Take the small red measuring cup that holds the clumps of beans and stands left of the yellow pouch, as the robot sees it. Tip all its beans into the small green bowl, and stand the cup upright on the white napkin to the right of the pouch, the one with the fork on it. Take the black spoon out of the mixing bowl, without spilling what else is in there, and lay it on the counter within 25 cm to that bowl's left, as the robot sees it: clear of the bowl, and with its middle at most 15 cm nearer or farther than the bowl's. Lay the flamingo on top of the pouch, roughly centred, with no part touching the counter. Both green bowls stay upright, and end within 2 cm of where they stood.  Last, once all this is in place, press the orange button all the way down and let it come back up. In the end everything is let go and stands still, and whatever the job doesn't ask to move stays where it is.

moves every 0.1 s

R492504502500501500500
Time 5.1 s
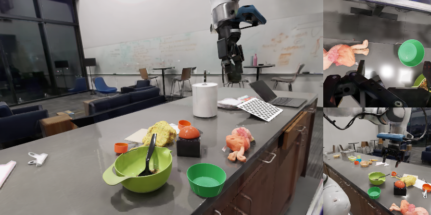C515 R563518403509596474432487427087e613455317

R484509505501502501500
R462520512505510503500
R443530516508518505500
R428538519510525506500
R422542519511528506500
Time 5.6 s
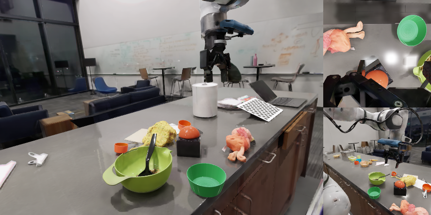C515 R549525408502598481425489435087e611454319

R420543520512530506500
R420543521513530505500
R421542521513531504500
R421542521513531504500
R421542522513531503500
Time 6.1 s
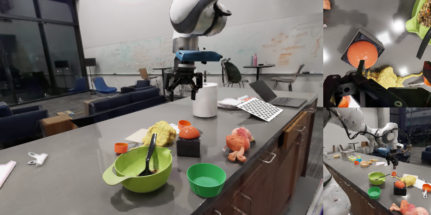C515 R519541417492600501407493465087e601453326

R422542525514531501500
R424543527515531499500
R422542530515531498500
R419541532515530497500
R416541533514530497500
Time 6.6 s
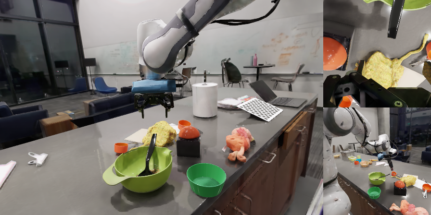C515 R489559424498597525400497504087e581457341

R413542535514531496500
R412543536514531495500
R415542536513530493500
R417541537513530493500
R432533534510522494500
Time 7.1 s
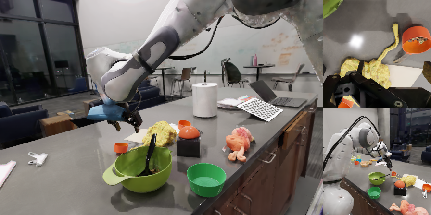C515 R461574431515592537407500537087e555473357

R446525530508515496500
R466512524505509498500
R482501519504506499500
R492494514503504499500
R497492510503503499500
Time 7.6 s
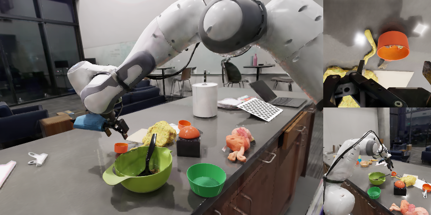C515 R450580437520590539411500545087e542488362

R499493506502502498500
R500496505502502498500
R499498504
R499500503
hold
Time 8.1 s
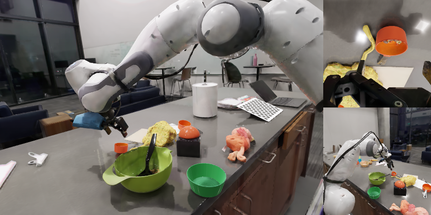C515 R450579438522589540412500547087e541489362

hold
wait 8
R501504500500499500500
R502509501
R503523505500496500500
R504536508500495500500
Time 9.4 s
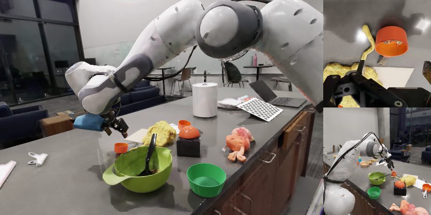C515 R450581439522589541411501546087e540490362

R504546511500493501500
R504551513499492501500
R503542511499493501500
R502531509499494501500
R500517505499495501500
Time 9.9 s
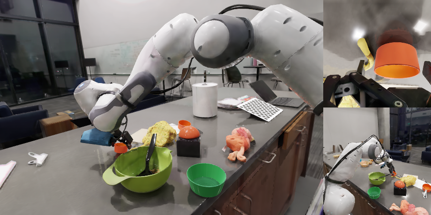C515 R452596442521588542409501542087e539494365

R499508502499496502500
R498503501499496502500
R499502501499497502500
R500502501499497501460
R500502501499497501460
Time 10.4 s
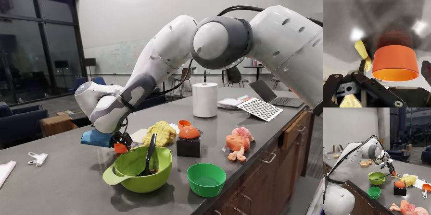C515 R451597443520588542409500541084e539495365

R501501501499497501460
R502501500499498500460
R502499499499499500460
R502499498499499500460
R501497497499500500460
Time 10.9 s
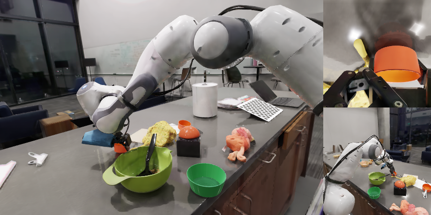C515 R451598443518589542408500539061e539494366

R501494497499500500460
R500486498
R500478498
R500468497
R502460496
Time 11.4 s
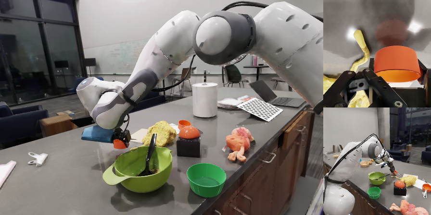C515 R451592444517588544407499538061e541492365

R505450493497499499490
R508443489494496499490
R522438477488489498490
R536436466483483496490
R554443453481478494490
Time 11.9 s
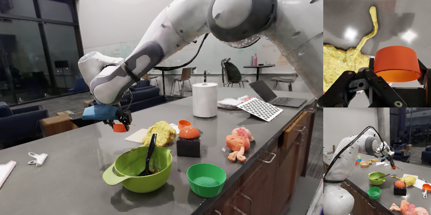C515 R455571441513591538403504524061e549480361

R566452443480475493490
R576465435480474492490
R581474431480473490490
R583480431481473489490
R582482431482473488490
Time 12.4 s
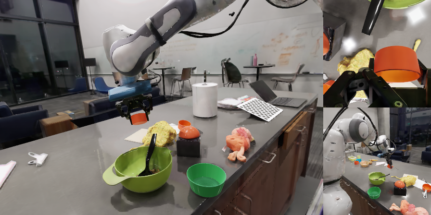C515 R480559422514597521402517487061e570462350

R580483432484474488490
R579482433485474487490
R578483434486474487490
R577485435487473486490
R575491436488473486490
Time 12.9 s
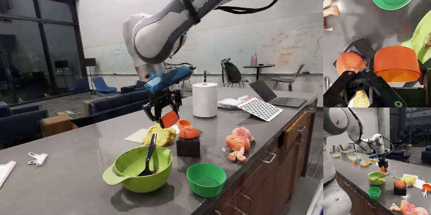C515 R510555400528595512419531450061e588454332

R574497436489473485490
R571506436491473484490
R570513437493473484490
R566521442495476486490
R563526449498479487490
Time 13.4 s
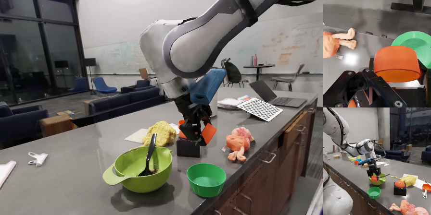C515 R537562378544589514448538423061e602453318

R543516467494486480490
R523504484491491471490
R502493497488496465490
R485492504485499461490
R475494507484501460490
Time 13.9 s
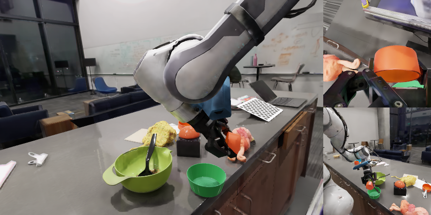C515 R551564370572568513473544415061e594454323

R471498509484503460490
R470500510485503461490
R470501510486503462490
R470501508487503465490
R471500507489502468490
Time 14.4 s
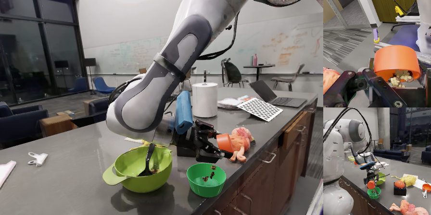C515 R548565372595530502491537407061e564463346

R472499506492501475490
R475498506494501481490
R478496505497501488490
R481494505499501493490
R483493505500501497490
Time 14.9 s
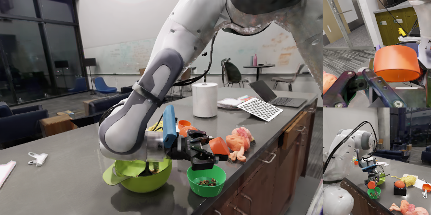C515 R545566372599512501497531405061e552474355

R485492505
R486493504
R488495503
R491499502
R495501502
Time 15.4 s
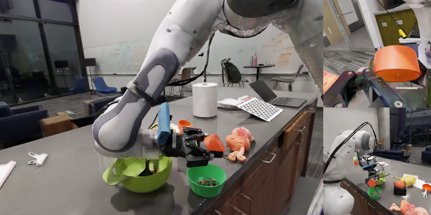C515 R542564373599511500497532405061e550475355

R498501501
hold
hold
hold
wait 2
R500492505500499501490
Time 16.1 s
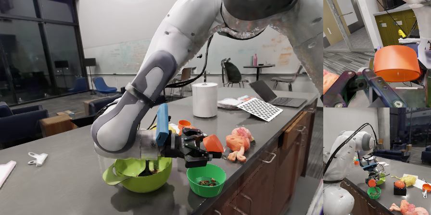C515 R541565373600510500497532405061e550475355

R498485510500499502490
R494468524501497511490
R491453536501495519490
R489441549500494526490
R489437557500493531490
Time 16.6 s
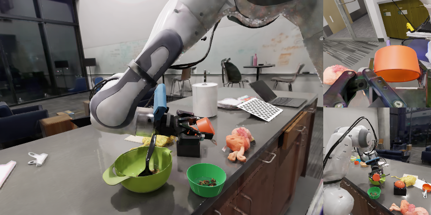C515 R537552385597524505497532405061e557469352

R488443564500492534490
R487452568500491534490
R485467574499490533490
R482478578498490532490
R480495581497490531490
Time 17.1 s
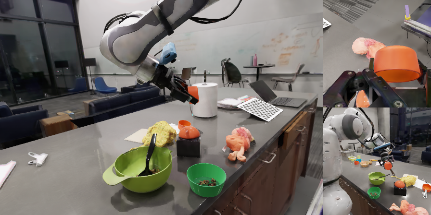C515 R530535412578561515495529404061e573459345

R478506583497491530490
R476517583496491530490
R474523582496491530490
R471527579494492531490
R469529578493492531490
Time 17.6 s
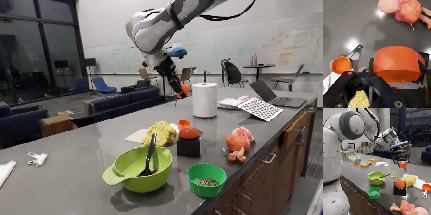C515 R524539444548585520498524403061e577460351

R468530579492492532490
R467529581492492532490
R466531582492492532490
R466532583492492532490
R466541580491492532490
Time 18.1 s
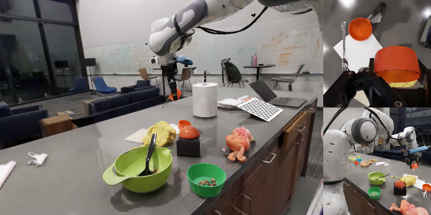C515 R516548473511598515502515401061e577467366

R466548577491492532490
R468560569491492532490
R469569561491492533490
R473576548490492533490
R476578539490493533490
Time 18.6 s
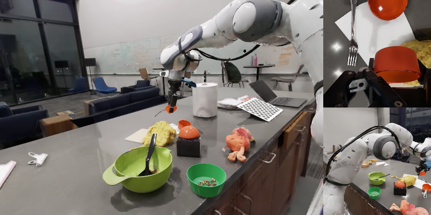C515 R509573493476597500511503401061e577483387

R480569528493495527490
R483558521495498522490
R484541515497500515490
R484527510499501511490
R486516508500502508490
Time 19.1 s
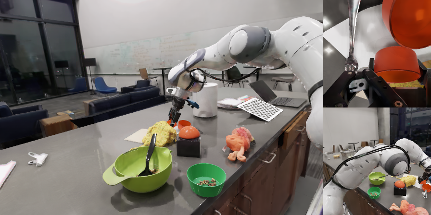C515 R507595497460591492516499401061e581498398

R488510507500503506490
R490505507500503506490
R492503507500503505490
R492502506501503505490
R493502506500503505490
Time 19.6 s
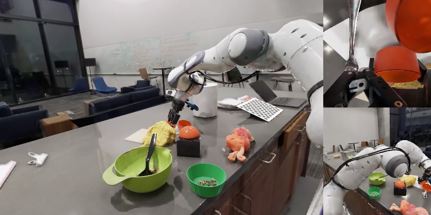C515 R506596498459591492516499401061e580500399

R493502506500503505490
R493501505500503505490
R493501505500503505490
R493501505500503505490
R494501504500503504490
R497501503500502503490
R499499502
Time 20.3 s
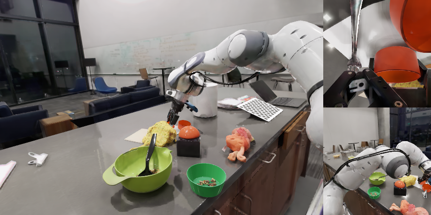C515 R505597499455589494514500401061e581500399

hold
hold
hold
hold
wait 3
R500500500500500500516
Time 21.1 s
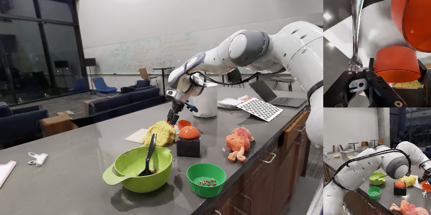C515 R505597499455589494514500401061e581501399

R500500500500500500516
R500500500500500500516
R500500500500500500509
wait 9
R502495500
R503490500
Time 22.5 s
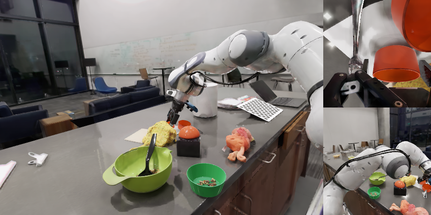C515 R505597499454589494513500401077e581500399

R507470500500501499500
R511450498500502499500
R510433483499514498500
R508423467498525496500
R503432442496535494491
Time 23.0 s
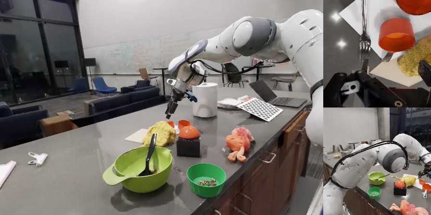C515 R503578500452588501500502400075e582490393

R501444422496540493491
R501462407496543492489
R504474400496544492500
R507482397496545492492
R510486401497544492500
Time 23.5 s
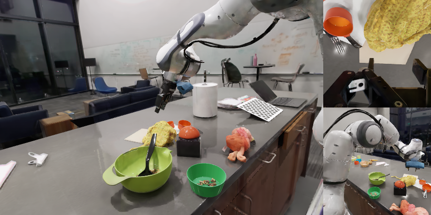C515 R495563472463591518452498412060e579466368

R515491427499533493500
R514491432499531495495
R517494454500524496495
R513493449499527496500
R511494460500522497500
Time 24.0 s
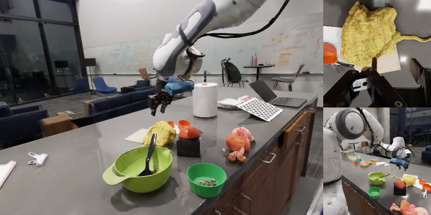C515 R494560452473593525428498431054e581459351

R506494448500527497500
R508495458500522497500
R505495444499528496500
R503498432498534496494
R499500420497539496494
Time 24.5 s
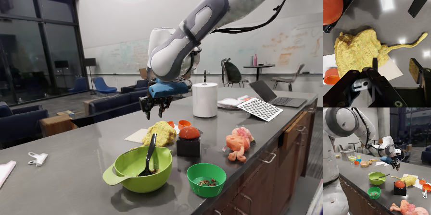C515 R490559432485595529408497460050e583456342

R498507413497542496500
R499513414498544496500
R502522422499542497500
R503529431500541497500
R506527450501530497500
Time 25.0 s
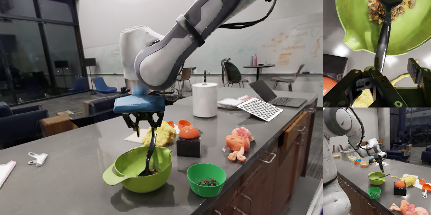C515 R484566399500597525400498508048e583455335

R507524467502520497500
R508515486503511497500
R510509497503507497500
R510504503503504497500
R510502504503503498500
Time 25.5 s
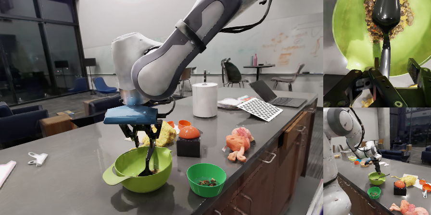C515 R484571392503597524402499519048e581455335

R510501504503503498500
R510501504503503498500
R509501503503503498500
R507500502502502498500
R505499501
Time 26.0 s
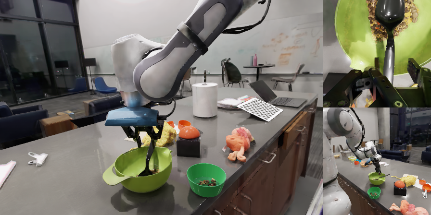C515 R486571393506596526402500521048e581455335

R503498500
R501498500
R501498500
hold
hold
hold
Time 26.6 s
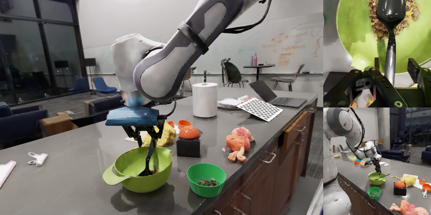C515 R486571394506596527402500522048e581455335

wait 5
R499504501
R499507502
R499517504
R498525507
R496533508
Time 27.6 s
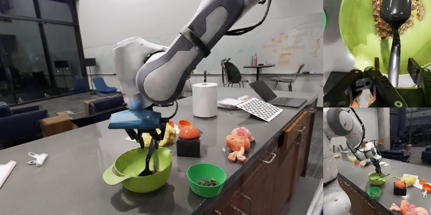C515 R488574394508596528402502521048e581455336

R494538509
R492534508
R492528507499499502500
R492518506
R492511504
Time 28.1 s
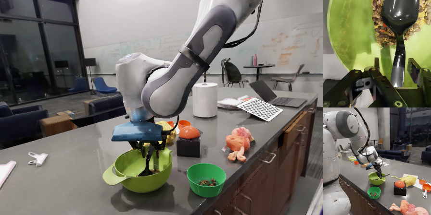C515 R488583396508596527402502521048e577457341

R492506504
R492505503
R493504503500500502460
R493504503500500502460
R494504503499500502460
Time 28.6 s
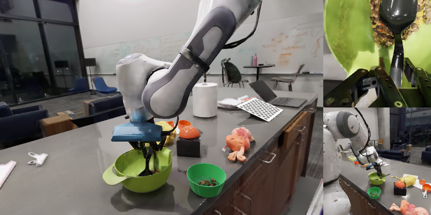C515 R487583397507596528402501520029e577457341

R495503502499500501466
R496502500499500501476
R497501499500500500480
R498498499500500500480
R499495499500500500480
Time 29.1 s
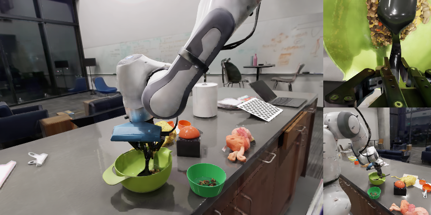C515 R486583397506596527402500520020e576457342

R499486499
R500477499
R501462499
R504449498
R499434491496496499490
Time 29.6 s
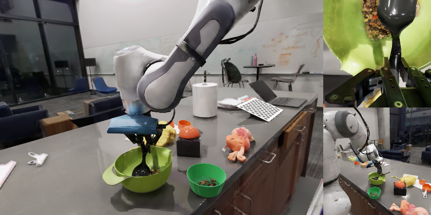C515 R484576398505596528402499521020e578457340

R494424484494491499490
R475435468489481499490
R458449454485473499490
R444471443482468498490
R436487440480466497490
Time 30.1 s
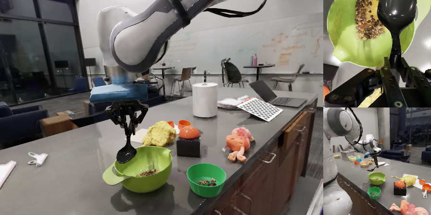C515 R471556386499598518400499496020e579456336

R431503440478465495490
R428513442477465494490
R430528446477464493490
R433539450477464492490
R443555458478464490490
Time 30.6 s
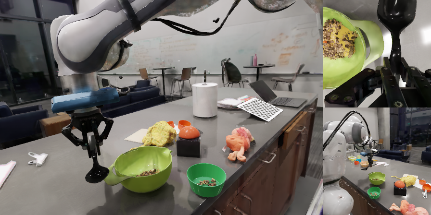C515 R449565366505600496411503455020e560466347

R452565465478465489490
R464567476481467489490
R473566486484470490490
R481551493488478493490
R486537497492485496490
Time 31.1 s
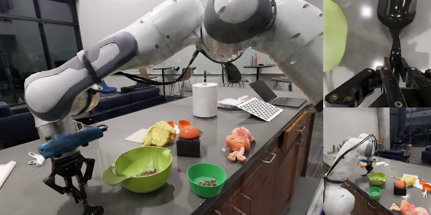C515 R439593358522596482432502427020e538488356

R491520499495491498490
R494508500497494499490
R500500500500500500490
R500500500
hold
hold
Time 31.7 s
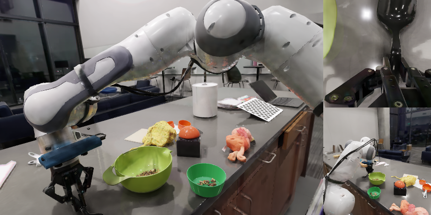C515 R438598358523595481433501425020e535494358

R500500500500500500520
R500500500500500500520
R500500500500500500520
R499498500500500500511
R498495500
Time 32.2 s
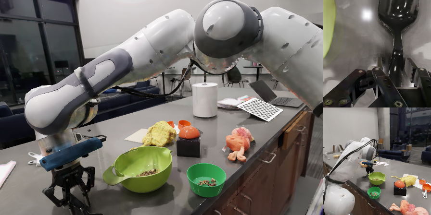C515 R439600358524595481433502426039e535494358

R498494500
R499494500
R500495500
R501496500
R502497500
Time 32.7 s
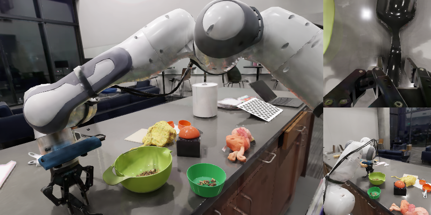C515 R438599358523595481433501426039e535494358

R502497499
R502497499
R502498499
R503499499
R503494499
R503489499
